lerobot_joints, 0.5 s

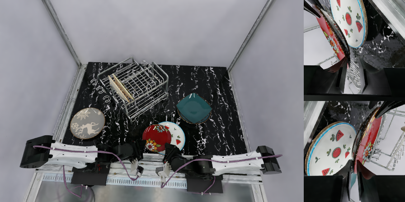R joints 94 38 14 -18 33 -64, 104 -99 111, 51 67 -55, 33 44 84, 7. L joints -81 60 17 6 -12 83, 116 27 99, 33 -75 -58, -21 54 -82, 22. Camera -144 -25 994, 51 2 -86, 5 -100 1
{"right_j1.pos": 94.3, "right_j2.pos": 38.0, "right_j3.pos": 14.4, "right_j4.pos": -17.5, "right_j5.pos": 33.0, "right_j6.pos": -64.0, "right_grip.pos": 8, "left_j1.pos": -81.0, "left_j2.pos": 60.1, "left_j3.pos": 17.4, "left_j4.pos": 6.2, "left_j5.pos": -11.7, "left_j6.pos": 82.7, "left_grip.pos": 25}

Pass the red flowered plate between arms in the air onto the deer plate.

{"right_j1.pos": 94.3, "right_j2.pos": 38.0, "right_j3.pos": 14.4, "right_j4.pos": -17.4, "right_j5.pos": 32.6, "right_j6.pos": -64.1, "right_grip.pos": 0, "left_j1.pos": -80.7, "left_j2.pos": 61.7, "left_j3.pos": 17.9, "left_j4.pos": 8.7, "left_j5.pos": -11.0, "left_j6.pos": 82.8, "left_grip.pos": 0}
